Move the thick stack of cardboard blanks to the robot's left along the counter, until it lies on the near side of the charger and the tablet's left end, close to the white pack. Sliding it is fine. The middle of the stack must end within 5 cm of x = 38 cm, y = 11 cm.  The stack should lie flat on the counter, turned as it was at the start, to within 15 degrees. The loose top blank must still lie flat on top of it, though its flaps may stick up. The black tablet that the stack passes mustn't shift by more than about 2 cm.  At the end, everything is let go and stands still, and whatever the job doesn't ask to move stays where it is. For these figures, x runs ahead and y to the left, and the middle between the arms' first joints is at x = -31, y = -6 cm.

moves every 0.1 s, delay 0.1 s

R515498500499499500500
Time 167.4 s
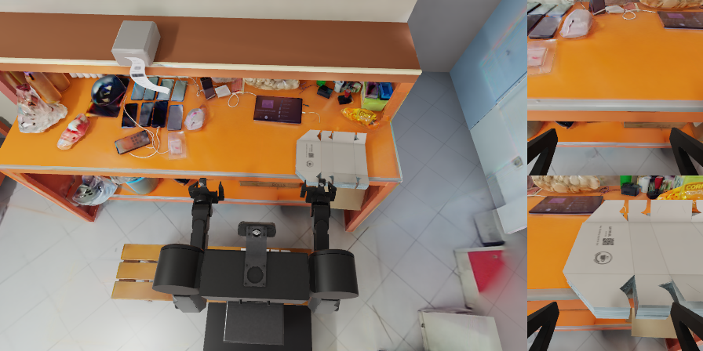C562 R561790395506536593600500494099e566788274 L442794396502539592600499498099e429788276

R529498501498497500500 L498500500
R531497501 L498500500
R535497501499500497500 L498500500
R531498501498497499500
R539499502498497498500
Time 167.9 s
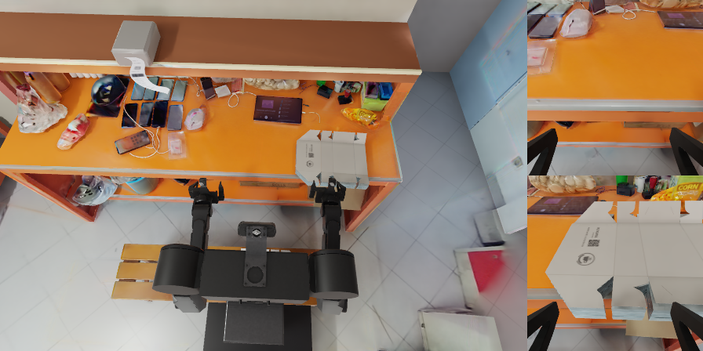C562 R571789395501537593600502498099e574786273 L442794396502539592600499498099e429788276

R537499502498500497500
R531500502498499499500
R530500503498497501500
R543500504498498498500
R538498504499500497500
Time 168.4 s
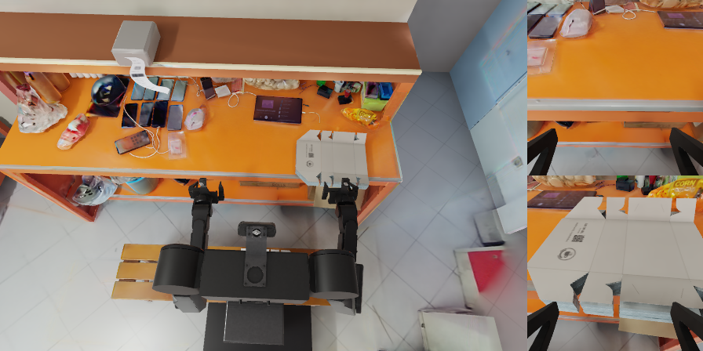C562 R585789394496540592600502503099e586781273 L442794396502539592600499498099e429788276

R532498504499499498500
R532499504499497500500
R544500505498498499500
R539498505
R534499505498500499500
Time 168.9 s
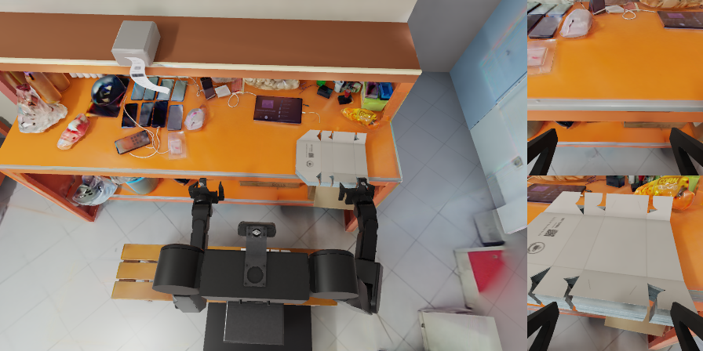C562 R601789393494542590600500507099e598774273 L442794396502539592600499498099e429788276

R532501505498497500500
R545502506498498498500
R538499506
R534502506498500500500
R532503507499497501500
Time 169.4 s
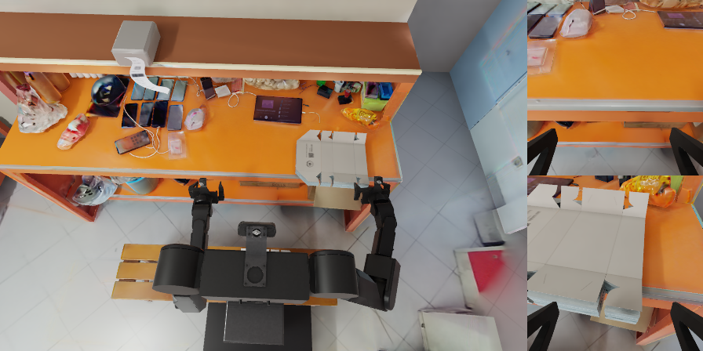C562 R615790394491544589599499511099e608767275 L442794396502539592600499498099e429788276

R545505508497499499500
R537502506
R530505509498500500500
R529509513498497501500
R540512515496498500500
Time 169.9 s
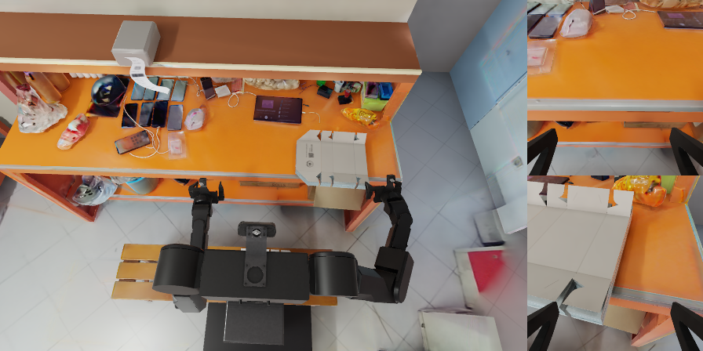C562 R628792397485545588599500516099e615760281 L442794396502539592600499498099e429788276

R538505510497501498500
R529508512497501499500
R518513515497499500500
R519511519497500501500
R519508514
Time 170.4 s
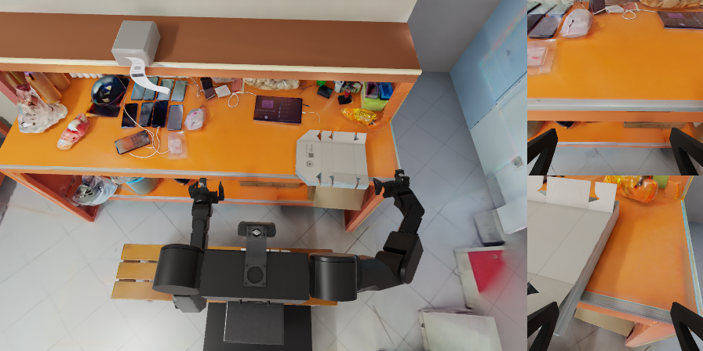C562 R639795404482547587598500520099e620753295 L442794396502539592600499498099e429788276

R518507508497501499500
R513505506
R509503507498500500500
R506501508
R507502508
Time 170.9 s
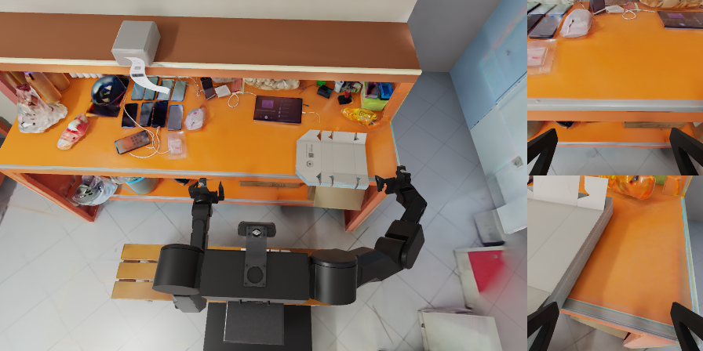C562 R643798409481548586598500521099e621747305 L442794396502539592600499498099e429788276

R504503506499500499500
R503503506
R503502507499499500500
R502501505
R502501503
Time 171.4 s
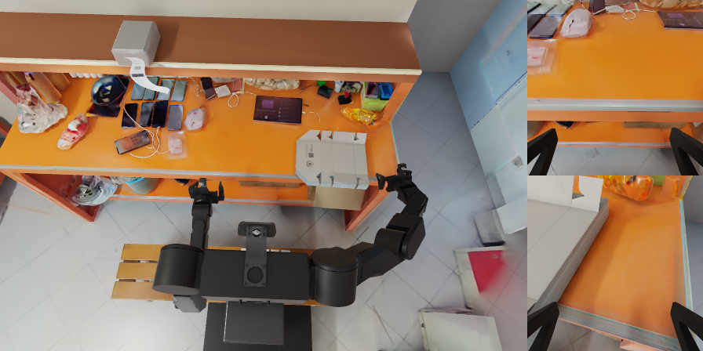C562 R645798412481549585598499522099e621744311 L442794396502539592600499498099e429788276

R500503500
R499502500
R498500501
R498499502
hold
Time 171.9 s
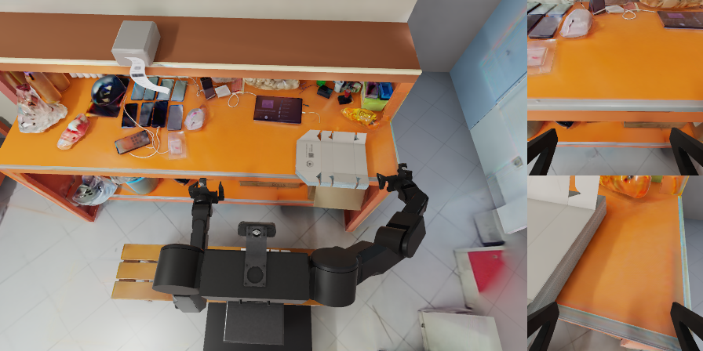C562 R645799412482550585598500521099e621743313 L442794396502539592600499498099e429788276

R499499502
R499499502
hold
hold
hold
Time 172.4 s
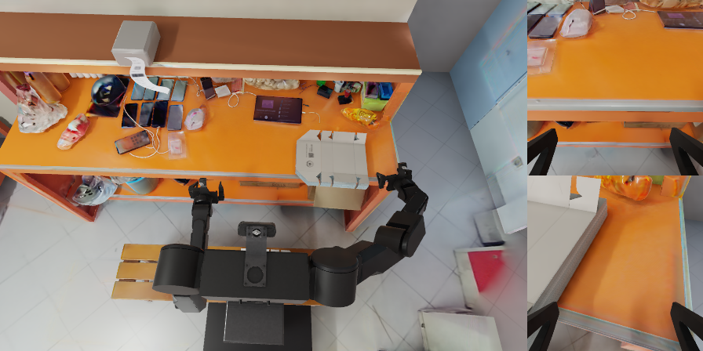C562 R645799413481549585598500522099e620743314 L442794396502539592600499498099e429788276

R497510501
R495519502
R489527500
R487529497
R484521499
R482515501
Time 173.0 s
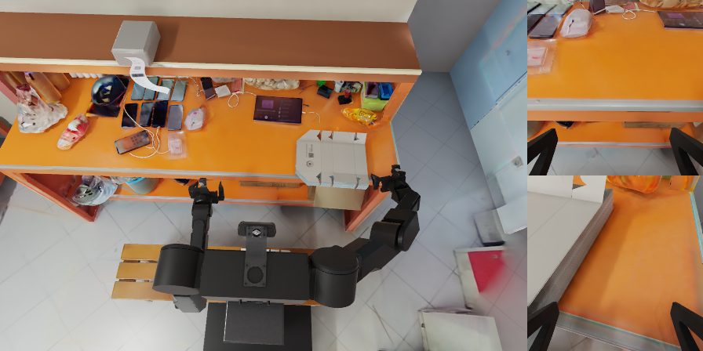C562 R641806415481549585598500522099e618744317 L442794396502539592600499498099e429788276

R479508499
R478502498
R474500496
R464501497501497501500
R455502498501496502500
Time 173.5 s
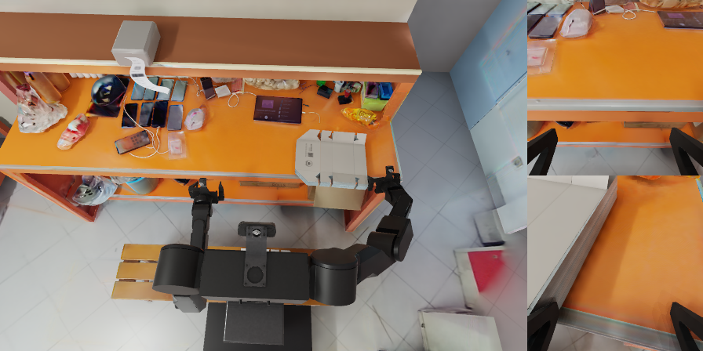C562 R636809413486552585598499517099e616752310 L442794396502539592600499498099e429788276

R450502499502495502500
R452502500503494502500
R454502501502494503500
R459503500501495503500
R464502499502496503500
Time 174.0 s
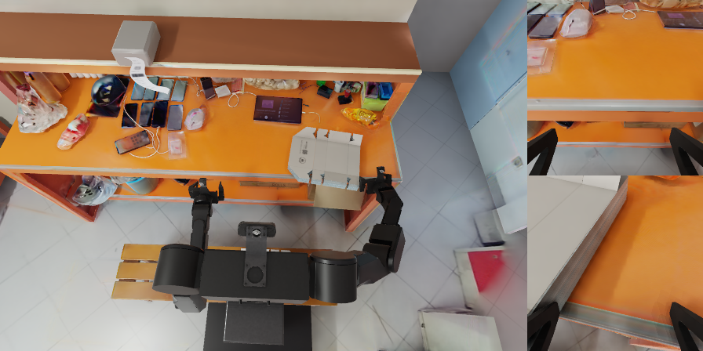C562 R626809413486552584598498517098e612759303 L442794396502539592600499498099e429788276

R467502499502496503500
R470503499501496502500
R471503499501496502500
R470503499501496503500
R468503499501496503500
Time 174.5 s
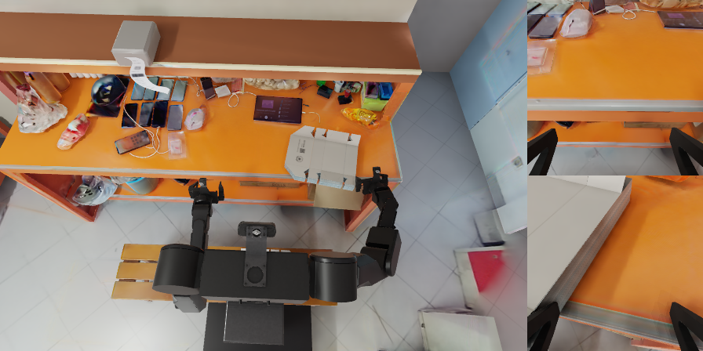C562 R623808412487552585599498517098e611762301 L442794396502539592600499498099e429788276

R468503499501495503500
R470504499502495503500
R474504499501496503500
R476504499501496502500
R477504499501496502500
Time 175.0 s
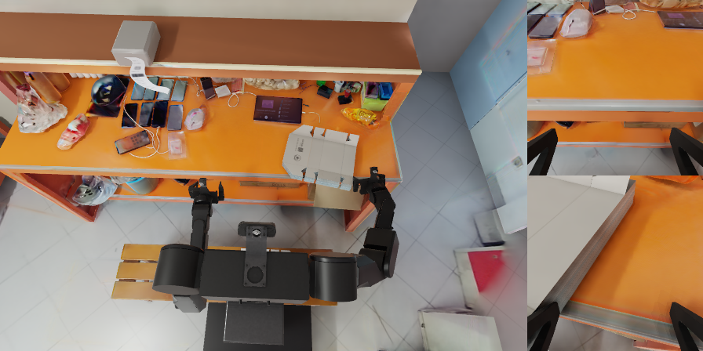C562 R620808412486551585598498517098e609763300 L442794396502539592600499498099e429788276

R478504499501496503500
R478504499500496502500
R478504499500496502500
R478503499501496503500
R478504499501496503500
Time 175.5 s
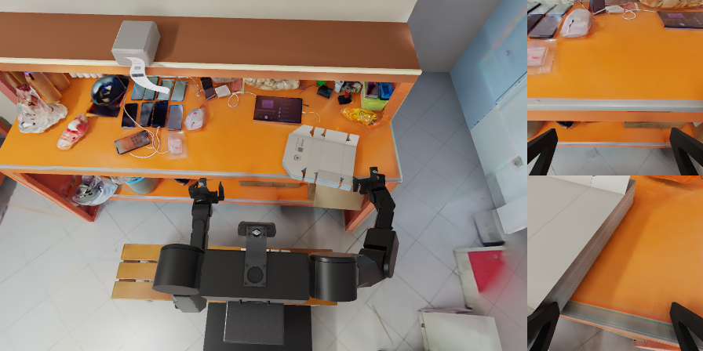C562 R620808412486551585598498517098e609763300 L442794396502539592600499498099e429788276

R478504499501496503500
R489504500501497503500
R500504500501499502500
R511505509499501501500
R521503520499502501500
R523500531499504500500
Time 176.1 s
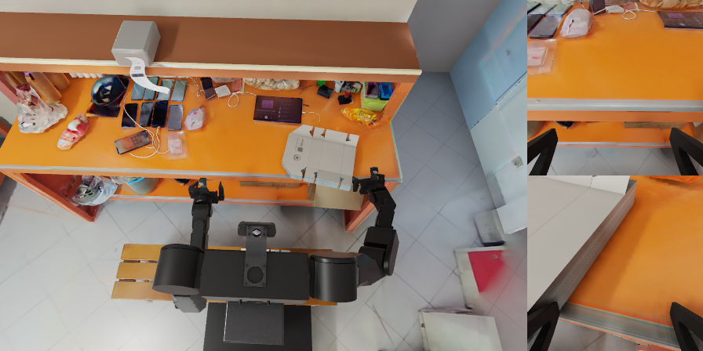C562 R620809415484549586598500519098e609762303 L442794396502539592600499498099e429788276

R523500533499506500500
R515504522498505500500
R507508520497504500500
R501509524498503500500
R495505524498504501500
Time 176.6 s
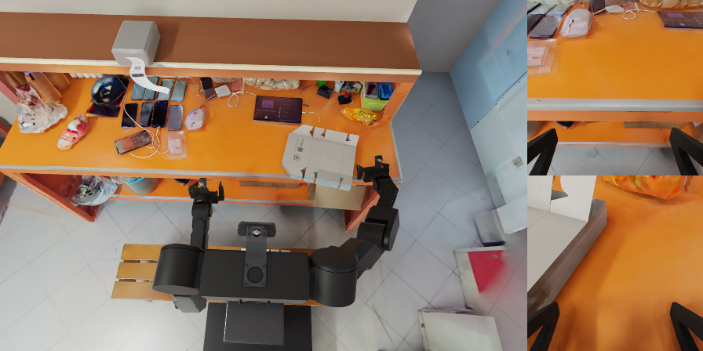C562 R627809429489549587599499513098e609753321 L442794396502539592600499498099e429788276

R492502517498504501500
R486506504
R482508500
R470503502
R460503504501496502500
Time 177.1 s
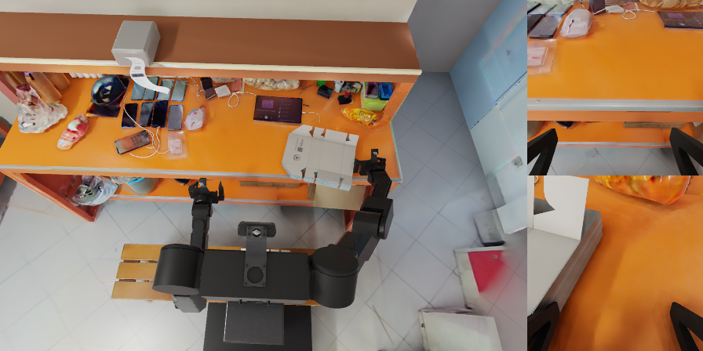C562 R626809435496551586600498506098e605750329 L442794396502539592600499498099e429788276

R446503507502494503500
R434504510502493503500
R437504510502493504500
R434504510502492504500
R436503508502493503500
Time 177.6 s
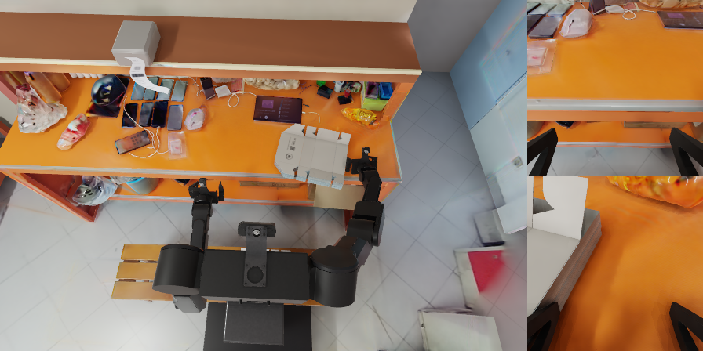C562 R614808438496551586600498506098e601758325 L442794396502539592600499498099e429788276

R446504505501494502500
R443504505501494503500
R439504505501494503500
R441505504501494502500
R437504504501493503500
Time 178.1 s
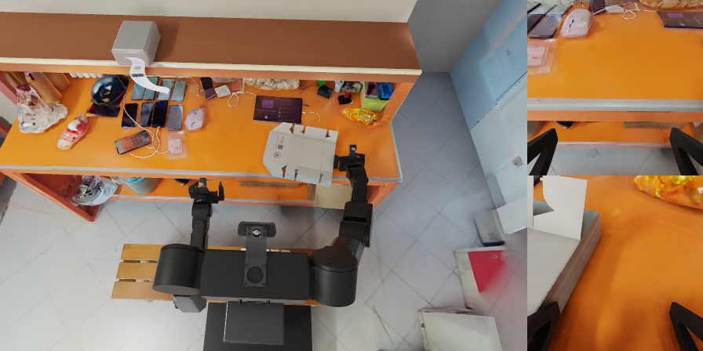C562 R600808441494550586600498507097e594763326 L442794396502539592600499498099e429788276

R435504504501493502500
R442505503501493502500
R439506502500493502500
R437506502499493501500
R440505502500493502500
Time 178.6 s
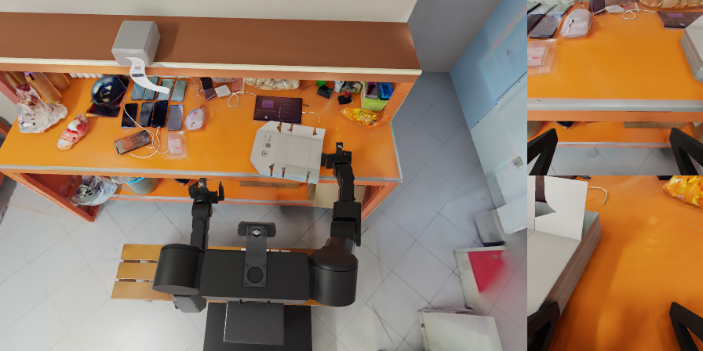C562 R586808445493550586600499509097e587767328 L442794396502539592600499498099e429788276

R435505502500492503500
R434506502500493502500
R439504502500493501500
R435504502500492502500
R433505502500492502500
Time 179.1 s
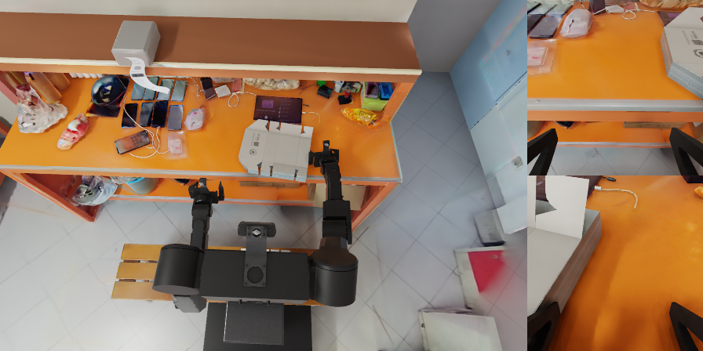C562 R571808447491550586599499511097e579769330 L442794396502539592600499498099e429788276

R437504501499493502500
R434503502499492502500
R432501503500492502500
R439501503500493502500
R438501503500493502500
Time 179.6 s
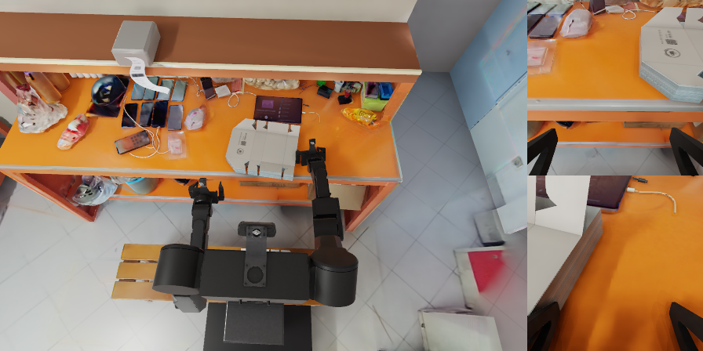C562 R555809450488550586599499514097e571770333 L442794396502539592600499498099e429788276

R437500503500494502500
R442500502500494502500
R438500502500493502500
R436500502500493501500
R441500501499494502500
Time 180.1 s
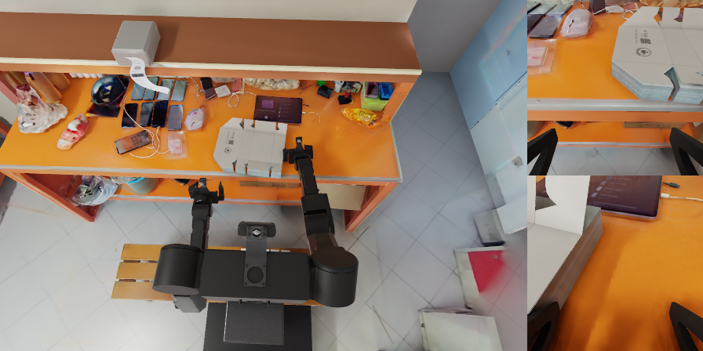C562 R540809453487550586599499516097e563768338 L442794396502539592600499498099e429788276

R439500500499493502500
R442500500500493502500
R447500500500494502500
R451500498499494502500
R455500497499495501500
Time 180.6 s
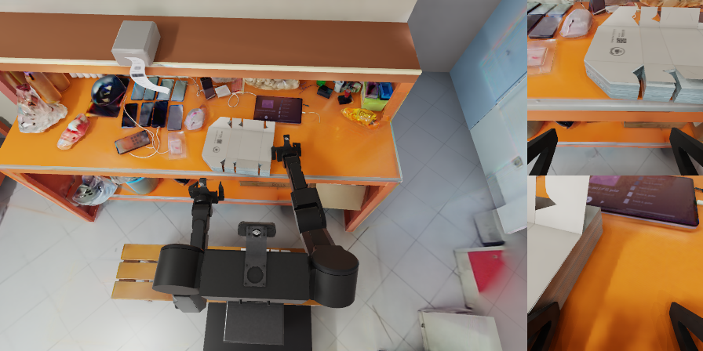C562 R526810456484550585598499519097e555765343 L442794396502539592600499498099e429788276

R458499497500495501500
R460500497500495502500e486492508
R465500496499495501500e489493507
R467500495499494500500
R469499496500495501500
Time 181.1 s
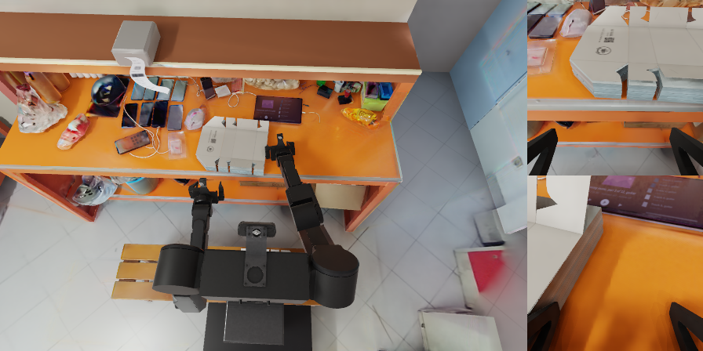C562 R519810457483550585598499520097e551762347 L442794396502539592600499498099e429788276

R467500496500495502500
R465500495500495502500
R466500495499496502500
R468500494499496502500
R469500494499495502500
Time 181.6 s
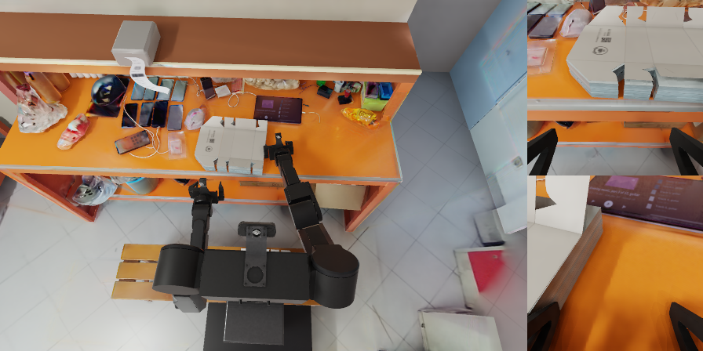C562 R517810458483550585598499520097e550760348 L442794396502539592600499498099e429788276

R472500493500495502500
R472500493500495502500
R472500493500495502500
R473500493500496502500
R473500493500496502500
R473500493500495502500
R488499492500495502500
R503498490500496502500
R504497492501497501500
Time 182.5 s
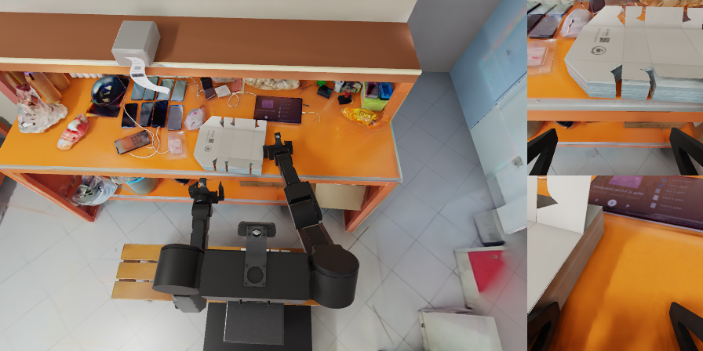C562 R517809457481551584597500522097e551761347 L442794396502539592600499498099e429788276

R516494489
R529491486
R533491486
R534487481
R527477474
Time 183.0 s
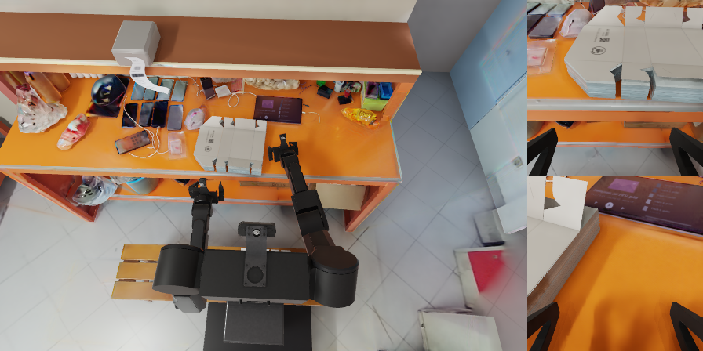C562 R523805452478551583597499525098e558768339 L442794396502539592600499498099e429788276

R518471474503500502500
R515474478503501501500e519514475
R511484488
R507495493
R504505494
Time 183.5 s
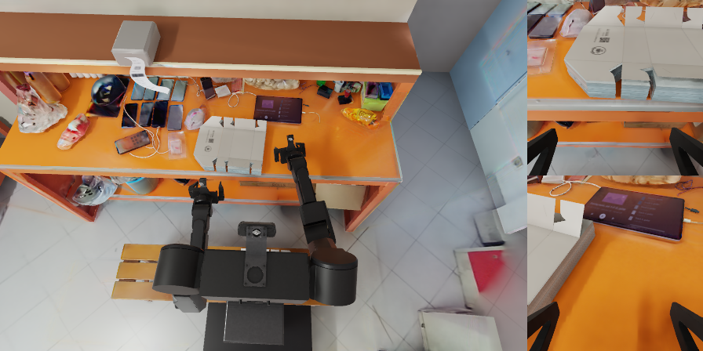C562 R528793444478549585597500525098e564774330 L442794396502539592600499498099e429788276

R505509494
R505509494
R505509494
R505507495
R504503498
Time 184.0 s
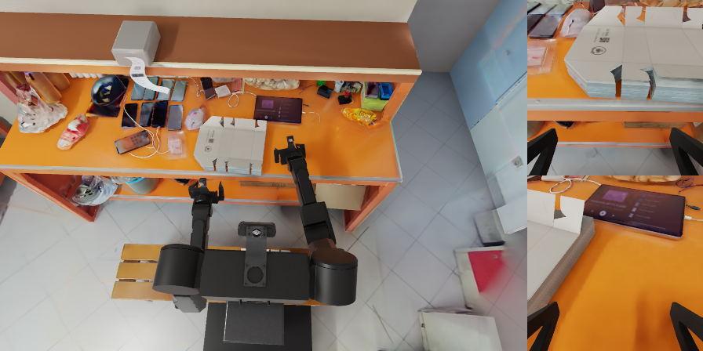C562 R529795443479550584597500525098e565774329 L442794396502539592600499498099e429788276

hold
hold
hold
hold
hold
